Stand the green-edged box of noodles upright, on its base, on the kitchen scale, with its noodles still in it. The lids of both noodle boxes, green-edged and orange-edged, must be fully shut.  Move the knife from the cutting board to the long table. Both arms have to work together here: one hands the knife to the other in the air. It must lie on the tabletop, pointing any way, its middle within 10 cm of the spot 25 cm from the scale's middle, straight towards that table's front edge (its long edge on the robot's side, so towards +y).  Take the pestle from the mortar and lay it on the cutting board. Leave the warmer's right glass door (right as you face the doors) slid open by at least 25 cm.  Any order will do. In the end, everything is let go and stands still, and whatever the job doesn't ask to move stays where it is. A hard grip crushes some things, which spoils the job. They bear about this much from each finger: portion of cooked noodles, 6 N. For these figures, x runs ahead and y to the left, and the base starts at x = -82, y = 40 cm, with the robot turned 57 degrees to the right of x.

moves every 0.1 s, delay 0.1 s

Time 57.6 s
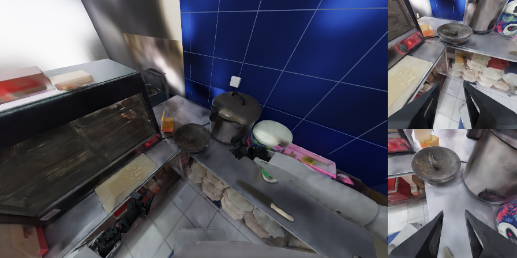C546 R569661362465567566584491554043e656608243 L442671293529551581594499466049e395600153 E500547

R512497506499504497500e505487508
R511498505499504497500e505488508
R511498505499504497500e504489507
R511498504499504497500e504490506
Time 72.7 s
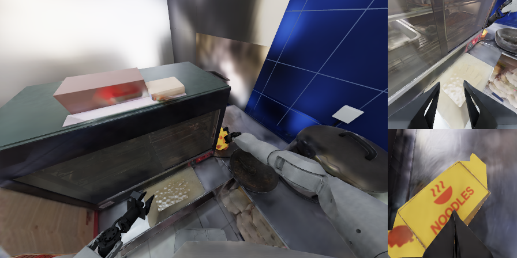C546 R572705412481581556588489546000e606610288 L438671288529551581594499466049e392600149 E500547

R518471488
R527472482
R521478485
R515480479499500501514
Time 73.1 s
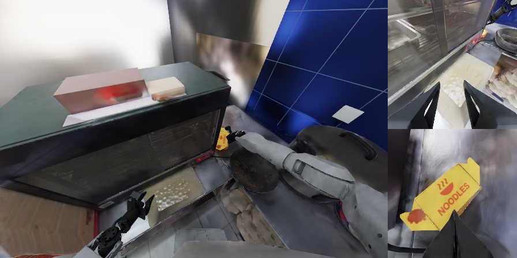C546 R576695406481580556588488546000e621607282 L438671288529551581594499466049e392600149 E500547

R520482475499500500507
R517480470499498501505
R515486482
R521491481499500500508
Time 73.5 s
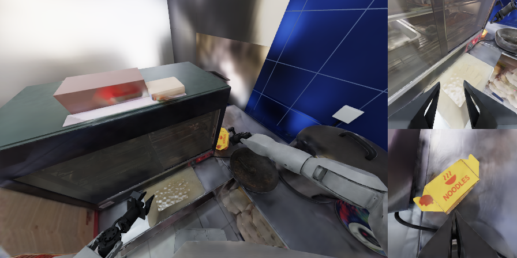C546 R579689396479581554587490549003e633604275 L438671288529551581594499466049e392600149 E500547

R519492475498499501509
R515492466497497502506
R513495478
R518497478498499501512
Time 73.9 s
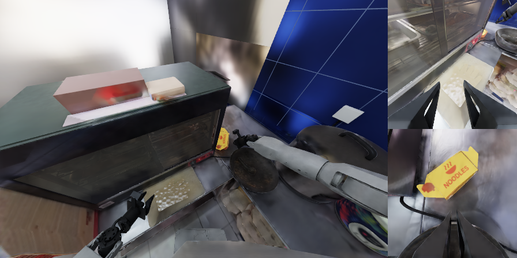C546 R585687386477582552586492551010e641601268 L438671288529551581594499466049e392600149 E500547

R518496473498498502512
R515496465497497503507
R514498477
R518498478499499500512
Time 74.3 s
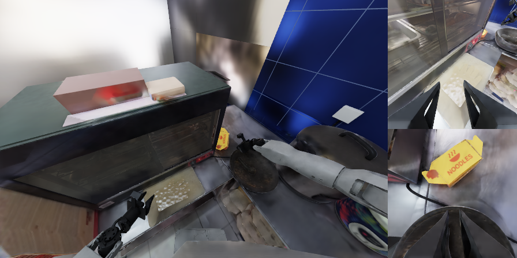C546 R590688375474584547584496554021e649597261 L438671288529551581594499466049e392600149 E500547

R516496474499498501512
R514494468498496502508
R512497477498498501500
R518497478498499500512
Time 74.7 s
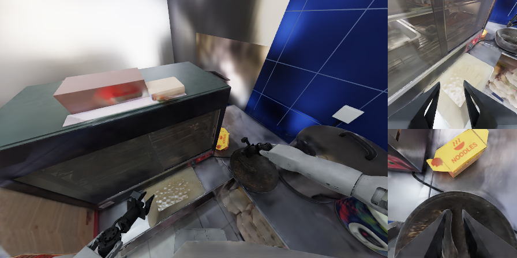C546 R595688364470585544582499557032e655593254 L438671288529551581594499466049e392600149 E500547

R517495475498498501512
R515495468498496502507
R514498478
R517498478498499501512
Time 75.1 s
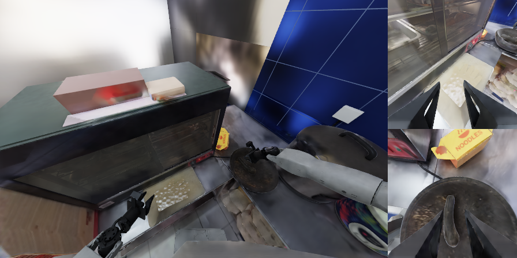C546 R600688354468586540580502560043e660589248 L438671288529551581594499466049e392600149 E500547

R514496476498498502512
R512494476499497502508
R512497479499498500500
R511497487
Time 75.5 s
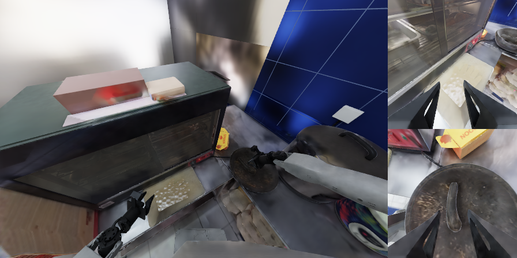C546 R605688345465586536578506562054e664585242 L438671288529551581594499466049e392600149 E500547

R507495491500499500507
R505495491500499501507
R505496491500499501505
R504497492
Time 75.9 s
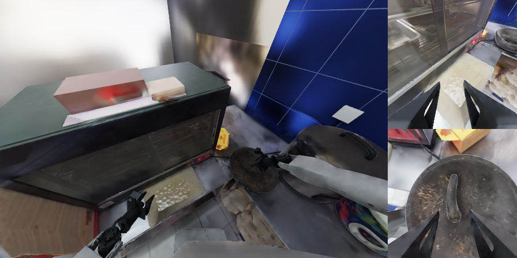C546 R607688341465587535578506563060e666583239 L438671288529551581594499466049e392600149 E500547

R505497493499499500500
R505496495
R504495495
R504495495500499501500
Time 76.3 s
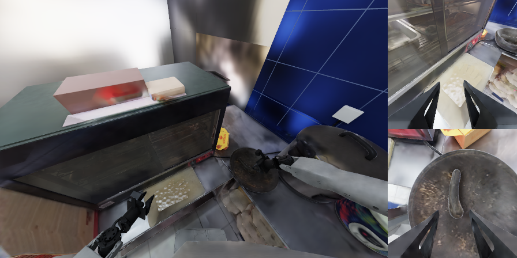C546 R609689338464587533577508563061e667581237 L438671288529551581594499466049e392600149 E500547

R503496497
R503497500
R502496502
R501496502
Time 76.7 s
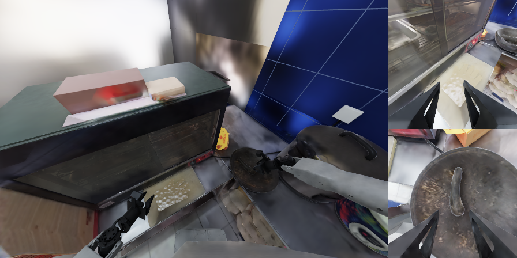C546 R609688336463587532576509564061e667581236 L438671288529551581594499466049e392600149 E500547

R501496502
R501496502
R501496502
R501497501
R500498501
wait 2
R496509505
R492519509501501500500
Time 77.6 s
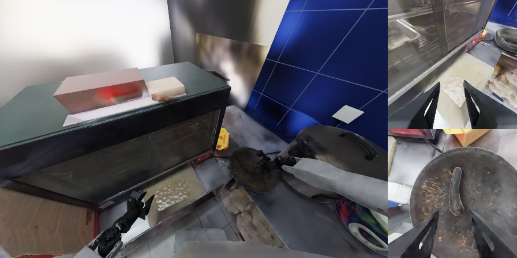C546 R610688336463587533576509564061e667581236 L438671288529551581594499466049e392600149 E500547

R489527513
R482532511500501501500
R482530510
R487527509500501501500
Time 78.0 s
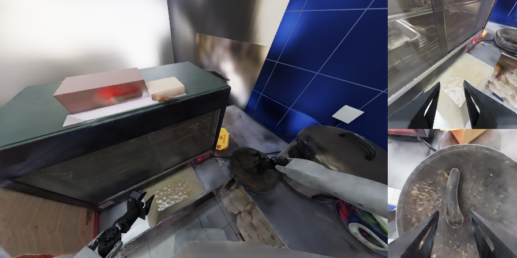C546 R607698341464586535578507563061e663587241 L438671288529551581594499466049e392600149 E500547

R489523509
R490521508
R492516505
R494512503
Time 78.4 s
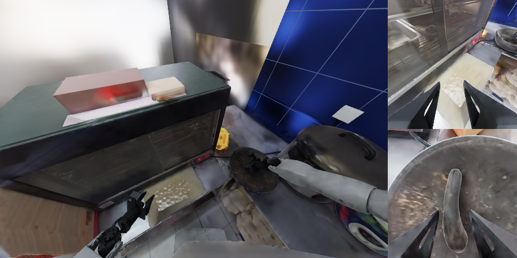C546 R603706345464586535578508562061e659594245 L438671288529551581594499466049e392600149 E500547

R496506501500500500460
R499503500500500500460
R500501499500500500460
R501501499500500499465
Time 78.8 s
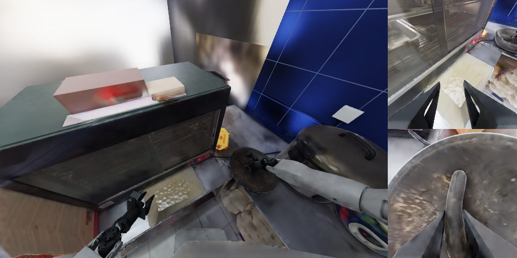C546 R601708345463586535578508562035e657596247 L438671288529551581594499466049e392600149 E500547

R501501499500501499465
R501501500500501499465
R501490499
R501479499
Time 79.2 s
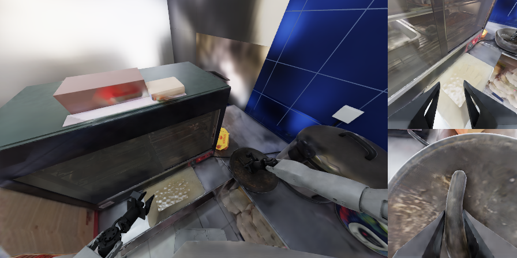C546 R601708346464586536578507562035e657595246 L438671288529551581594499466049e392600149 E500547

R498465499
R501454504
R502452511
R501456513503500501490
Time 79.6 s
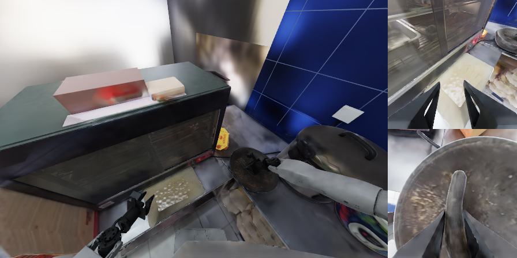C546 R601700341465588533578508562035e661591244 L438671288529551581594499466049e392600149 E500547

R499473508
R498486504
R498492503
R497492504
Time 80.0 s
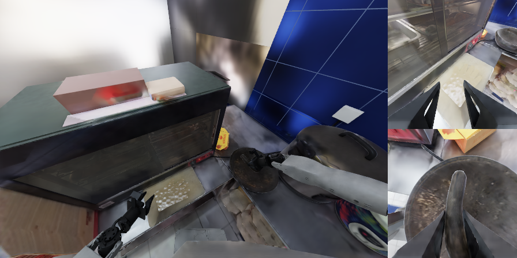C546 R602693343465587534578507562035e663587243 L438671288529551581594499466049e392600149 E500547

R498493504
R499494504
R500496503
R500498501
